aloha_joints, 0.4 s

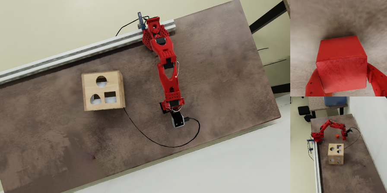R joints 3 43 -20 67 102, 253 -8 26, -1 -2 -100, 11 -99 1, 38. Camera 244 -123 989, -4 2 -100, 25 97 1
[0.049, 0.743, -0.342, 1.173, 1.776, 0.34]

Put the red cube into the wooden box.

[0.050, 0.743, -0.361, 1.199, 1.866, 0.20]
